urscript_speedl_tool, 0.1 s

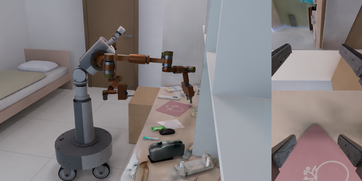R 459 803 1959, 22 97 4, 18 0 -98, 63. L -28 860 2318, 100 0 1, 0 100 -1, 72. Base. Camera 861, 0 34 94, 100 0 0

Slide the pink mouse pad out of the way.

speedl(in_tool([0.018, 0.002, 0.057, 0.03, 0.00, -0.16]), a=5) # right
rq_move(67) # right
speedl(in_tool([0.000, 0.000, 0.000, 0.00, 0.00, 0.00]), a=5) # left
rq_move(36) # left
set_base([0.000, 0.000, 0.00])
